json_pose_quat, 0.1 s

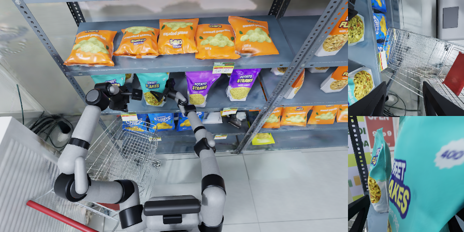R 692 64 168, 44 89 15, 90 -43 -7, 89. L 444 184 343, 10 -22 -97, -99 8 -12, 44. Camera -93 -9 1124, 52 -2 -86, -6 -100 -1
{"right": {"position": [0.692, 0.064, 0.168], "rotation": [0.421, -0.567, -0.325, -0.629], "gripper": 0.089}, "left": {"position": [0.444, 0.184, 0.343], "rotation": [0.037, 0.669, -0.734, 0.114], "gripper": 0.044}}

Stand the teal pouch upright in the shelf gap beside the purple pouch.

{"right": {"position": [0.686, 0.029, 0.172], "rotation": [0.377, -0.585, -0.296, -0.654], "gripper": 0.090}, "left": {"rotation": [0.036, 0.669, -0.734, 0.113], "gripper": 0.045}}
